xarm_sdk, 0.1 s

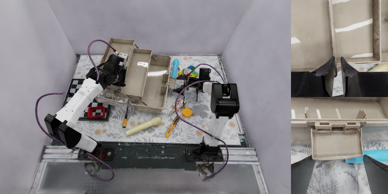R 431 -174 76, 30 92 -25, 95 -28 13, 90. L 327 146 248, 65 -14 -75, -22 -98 0, 13. Camera -190 -3 947, 52 3 -86, 1 -100 -2
right.set_servo_cartesian([431.5, -173.6, 76.3, 152.8, -73.7, 99.8])
right.set_gripper_position(833)
left.set_servo_cartesian([326.6, 146.2, 247.6, -179.9, -41.7, -12.7])
left.set_gripper_position(116)

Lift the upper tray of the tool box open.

right.set_servo_cartesian([414.5, -163.5, 82.7, 175.6, -77.5, 79.5])
right.set_gripper_position(850)
left.set_servo_cartesian([328.9, 146.7, 248.7, -179.4, -42.2, -12.1])
left.set_gripper_position(102)
